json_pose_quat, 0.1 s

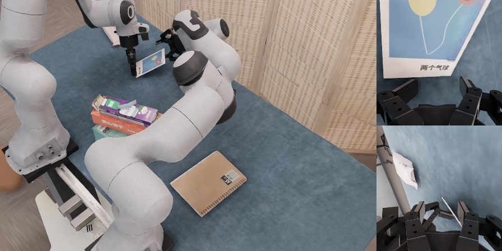R 581 289 79, -29 76 -59, -13 -64 -76, 48. L 452 327 17, -23 -36 -91, -49 -76 43, 62. Camera -227 -674 1131, 44 44 -78, 71 -70 1
{"right": {"position": [0.581, 0.289, 0.079], "rotation": [0.426, -0.891, -0.006, 0.160], "gripper": 0.048}, "left": {"position": [0.452, 0.327, 0.017], "rotation": [0.209, 0.936, -0.278, -0.061], "gripper": 0.062}}

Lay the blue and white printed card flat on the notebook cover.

{"right": {"position": [0.576, 0.283, 0.080], "rotation": [0.470, -0.866, -0.121, 0.120], "gripper": 0.038}, "left": {"position": [0.454, 0.328, 0.018], "rotation": [0.209, 0.936, -0.277, -0.060]}}
